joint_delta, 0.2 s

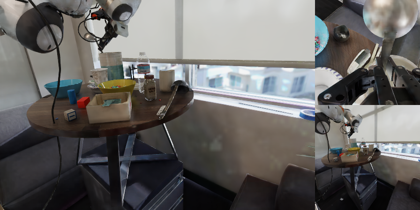R joints -26 43 50 -58 17 96 74, 703 218 221, -9 75 -65, 89 36 29, 13. Camera 66 -596 240, 76 54 -36, 56 -83 -5

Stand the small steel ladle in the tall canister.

R510493483504508494502487
